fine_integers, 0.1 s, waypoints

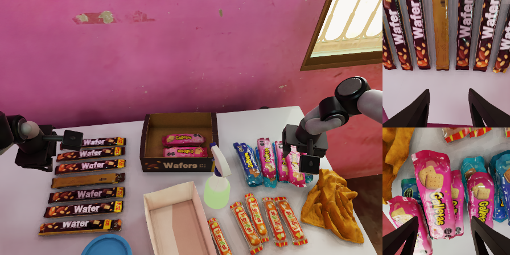R 418 -289 120, 1 1 -100, 31 95 1, 58. L 456 372 164, 9 0 -100, -100 4 -9, 43. Camera 11 62 778, 64 -8 -77, -13 -99 0
41809,-28889,11985,4874,30920,108,5827,45560,37241,16411,-21352,22133,-1008,4254

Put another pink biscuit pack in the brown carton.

38973,-28920,9369,3524,31151,82,5950,45559,37179,16450,-21397,22230,-942,4314
